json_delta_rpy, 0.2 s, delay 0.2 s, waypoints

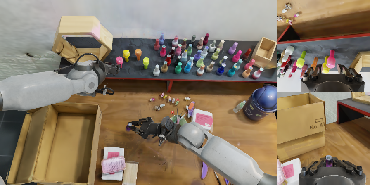R 427 41 104, 28 79 -54, 92 -38 -7, 16. L 655 102 243, 65 -28 -71, 25 96 -14, 42. Camera 109 -12 1076, 44 1 -90, 2 -100 0

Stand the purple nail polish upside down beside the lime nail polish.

{"right": {"position": {"x": 7.9, "y": -16.6, "z": 55.4}, "rotation": {"roll": 16.2, "pitch": 2.8, "yaw": -3.7}, "grip": 0.00}, "left": {"position": {"x": -32.2, "y": 2.0, "z": 33.4}, "rotation": {"roll": -12.2, "pitch": 3.2, "yaw": 0.7}}}
